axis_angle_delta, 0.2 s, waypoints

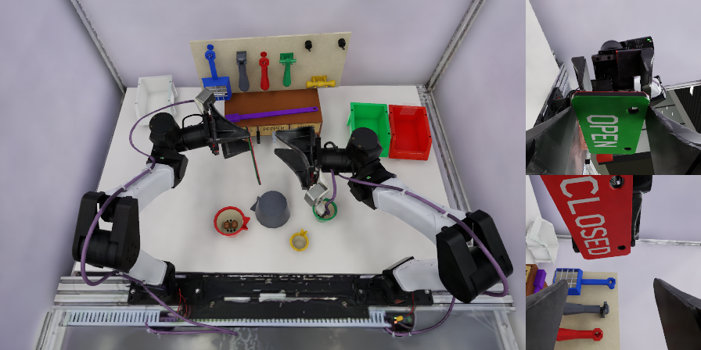R 279 -6 299, 2 100 2, -9 -2 100, 83. L 303 77 295, 20 -98 7, -17 4 98, 64. Camera -166 14 957, 49 3 -87, 1 -100 -3

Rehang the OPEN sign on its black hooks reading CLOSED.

right position: -0.8 1.4 -1.2; rotation: -0.51 -0.21 0.84 5.2; gripper: 8.4
left position: 0.7 0.3 -0.1; rotation: 0.23 -0.29 -0.93 2.2; gripper: 4.9
